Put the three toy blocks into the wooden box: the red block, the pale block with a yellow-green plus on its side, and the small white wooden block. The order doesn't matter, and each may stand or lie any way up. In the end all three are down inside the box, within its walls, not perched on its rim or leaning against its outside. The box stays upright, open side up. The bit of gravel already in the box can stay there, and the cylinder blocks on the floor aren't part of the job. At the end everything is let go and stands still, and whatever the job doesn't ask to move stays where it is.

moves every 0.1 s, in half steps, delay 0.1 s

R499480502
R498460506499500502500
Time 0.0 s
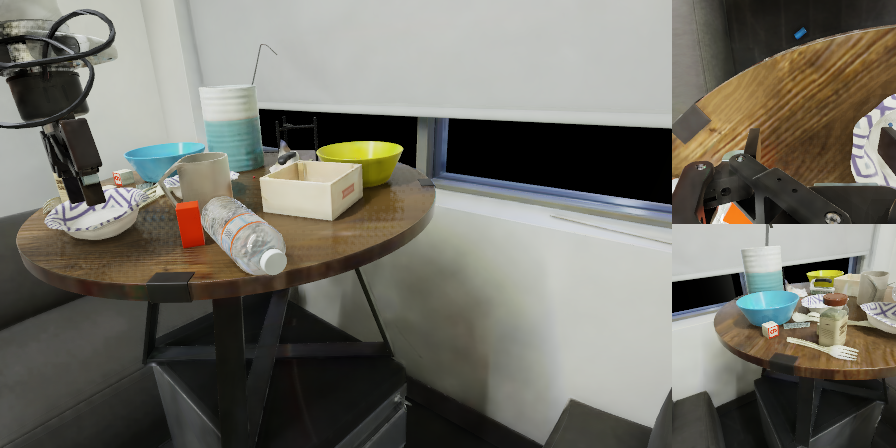C522 R415544378513599489429517568088e340455288

R486432531497500508500
R474408554496500511500
R463422578495500515466
R459444594494502517466
R457470599491502518469
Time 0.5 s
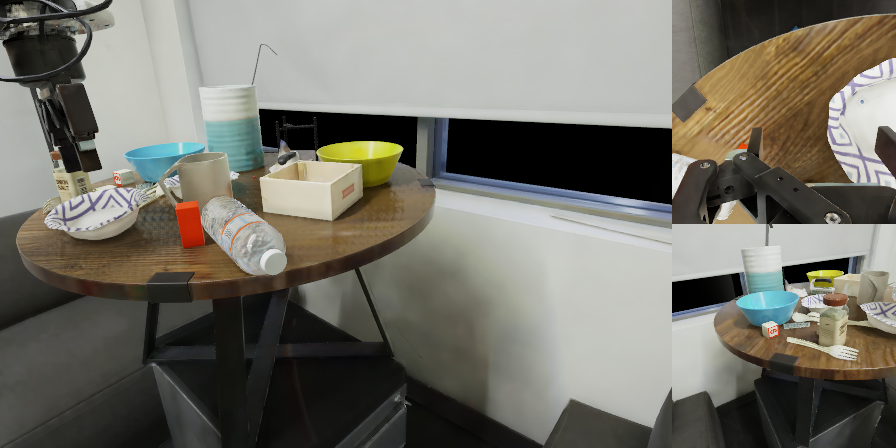C522 R413533384510599490428515568080e342453290

R469488574490504516479
R469494574491504514488
R465496579493504514500
R457492589493504514500
R465492568493504512500
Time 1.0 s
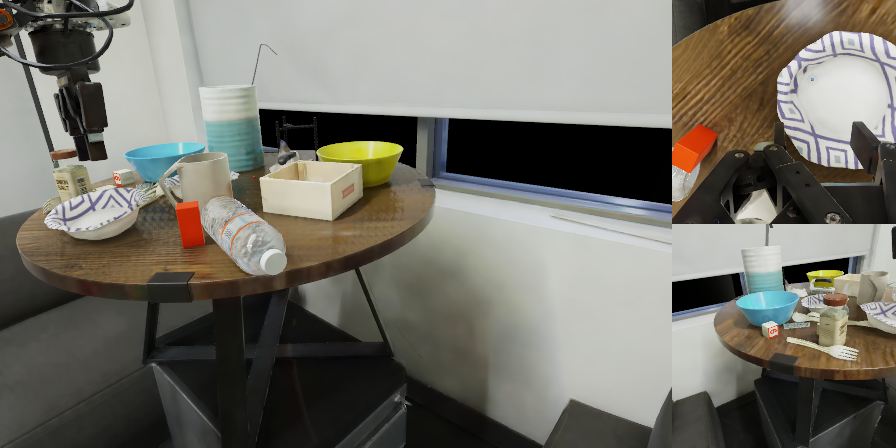C522 R407531399504599487427512567054e350447301

R465492572493504514500
R464492576493504514500
R459492589494504517500
R466494571493504512500
R465494572493504512500
